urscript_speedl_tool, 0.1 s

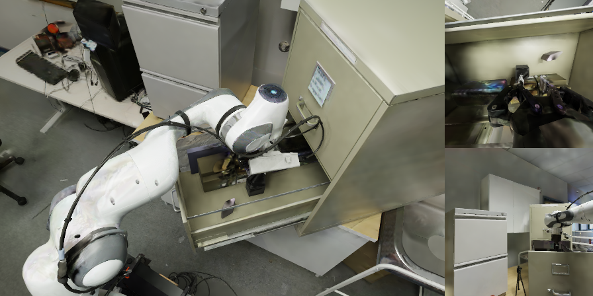R 107 779 476, -1 100 3, -98 0 -18, 44. Camera 1106, -1 81 59, 100 1 0

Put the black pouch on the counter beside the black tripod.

speedl(in_tool([0.001, -0.031, 0.071, 0.01, -0.08, -0.14]), a=5)
rq_move(1)
